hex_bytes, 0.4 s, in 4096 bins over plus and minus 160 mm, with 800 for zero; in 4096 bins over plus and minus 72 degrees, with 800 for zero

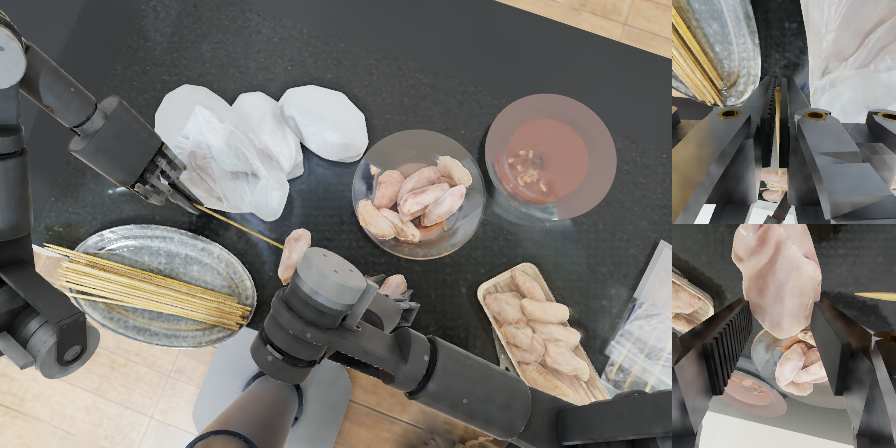R 86 714 25, 39 90 19, -83 26 49, 38. L -226 722 159, 40 84 -35, 43 16 89, 3. Camera 832, 0 99 17, 100 0 0

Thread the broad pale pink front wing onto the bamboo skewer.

80582F7CD7BD81881588F800800800800800800FFF
